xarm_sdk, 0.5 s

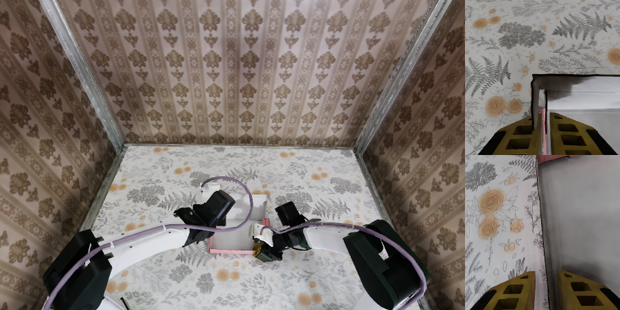R 235 -65 25, -5 70 -71, 99 -8 -15, 17. L 339 88 129, 72 1 -69, 1 -100 0, 2. Camera -81 7 856, 67 2 -74, 3 -100 0
right.set_servo_cartesian([235.3, -64.9, 24.8, -168.4, -43.4, 77.2])
right.set_gripper_position(157)
left.set_servo_cartesian([339.4, 88.1, 129.1, -179.8, -46.0, 0.5])
left.set_gripper_position(14)

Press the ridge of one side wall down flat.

right.set_servo_cartesian([236.0, -62.4, 26.4, -170.9, -44.4, 80.9])
right.set_gripper_position(164)
left.set_servo_cartesian([339.4, 88.0, 129.2, -179.6, -46.1, 0.1])
left.set_gripper_position(0)
